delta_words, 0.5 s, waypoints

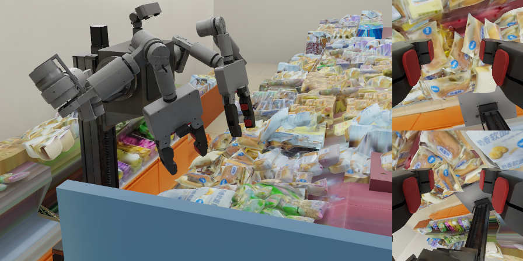R -33 636 1458, 15 89 44, -83 36 -44, 106. L 202 676 1867, 23 97 -13, -59 4 -81, 106. Camera 880, 0 34 94, 100 0 0

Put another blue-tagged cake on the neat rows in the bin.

R right 0 tipaway 0 close 1 L right 49 down 13 away 54 tipaway 5 ccw 22 tipleft 3
